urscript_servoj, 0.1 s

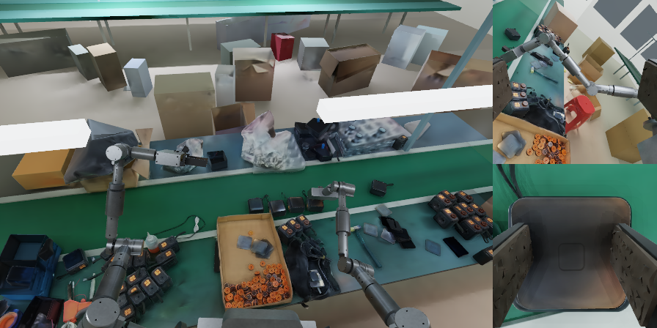R joints 152 -95 -43 -42 -14 72 -9, 776 -382 67, 42 0 -91, -2 -100 -1, 48. L joints 25 79 -107 -75 -96 90 -2, 561 205 558, 0 -99 -15, -77 -10 64, 78. Camera -120 46 1252, 70 -1 -71, 2 -100 3
servoj([2.6540, -1.6657, -0.7467, -0.7247, -0.2494, 1.2537, -0.1624]) # right
rq_move(100) # right
servoj([0.4281, 1.3753, -1.8755, -1.3171, -1.6789, 1.5668, -0.0370]) # left
rq_move(0) # left

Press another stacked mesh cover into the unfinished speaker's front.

servoj([2.6491, -1.6670, -0.7484, -0.7238, -0.2454, 1.2454, -0.1669]) # right
rq_move(103) # right
rq_move(1) # left
